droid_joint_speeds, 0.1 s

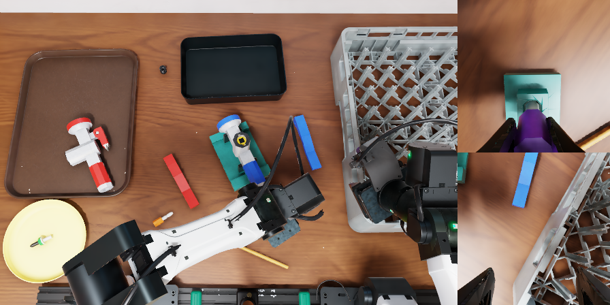R joints 2 52 48 -56 -9 -28, 227 -222 183, 50 16 -85, 50 -86 13, 56. L joints -62 99 62 -39 0 -4, 173 -61 71, 13 -22 -97, -85 -53 0, 20. Camera 29 38 898, 34 1 -94, 1 -100 0

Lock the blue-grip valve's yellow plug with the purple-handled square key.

[0.00, 0.00, 0.00, 0.00, 0.00, 0.00, 0.38, -0.01, -0.05, 0.09, -0.18, 0.01, 0.04, 0.91]
